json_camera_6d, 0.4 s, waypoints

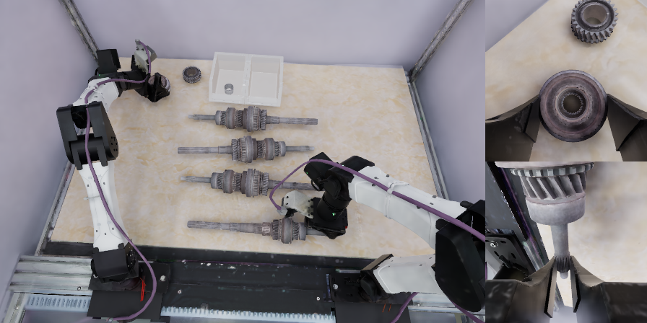R 232 188 795, -12 65 75, 16 -74 66, 18. L -295 -269 1052, 61 -32 72, 71 62 -33, 84. Camera 840, 0 -46 -89
{"right": {"position": [0.232, 0.188, 0.795], "rotation": [-0.981, -0.195, 0.016, 0.157, -0.736, 0.659], "gripper": 0.018}, "left": {"position": [-0.295, -0.269, 1.052], "rotation": [0.336, -0.720, -0.607, 0.713, 0.616, -0.335], "gripper": 0.084}}

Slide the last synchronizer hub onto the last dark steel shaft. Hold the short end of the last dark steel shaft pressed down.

{"right": {"position": [0.234, 0.190, 0.798], "rotation": [-0.978, -0.209, -0.016, 0.147, -0.736, 0.661], "gripper": 0.000}, "left": {"position": [-0.295, -0.273, 1.044], "rotation": [0.343, -0.708, -0.617, 0.709, 0.627, -0.325], "gripper": 0.065}}
